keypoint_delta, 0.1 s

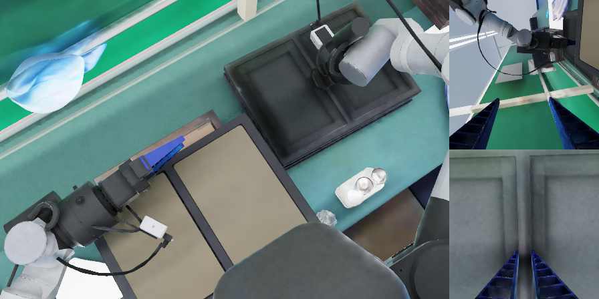R 245 1032 481, -16 94 30, 87 0 48, 21. L -78 747 222, 81 0 58, -11 98 15, 74. Camera 1124, 0 96 28, 100 0 0

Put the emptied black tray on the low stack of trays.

R500504500513499509485499493 L500500500499505500501496499
